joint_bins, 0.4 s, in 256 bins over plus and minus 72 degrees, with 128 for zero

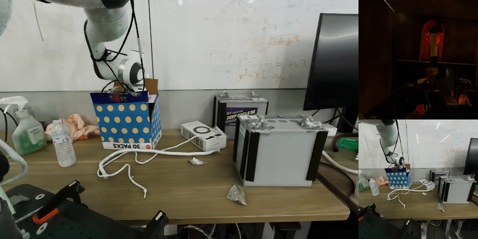R joints 20 58 7 -76 8 135 86, 647 347 91, -8 20 -98, 93 37 0, 24. Camera -3 -250 425, 84 42 -34, 44 -90 -1

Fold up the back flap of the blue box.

129 122 126 123 127 127 131 0
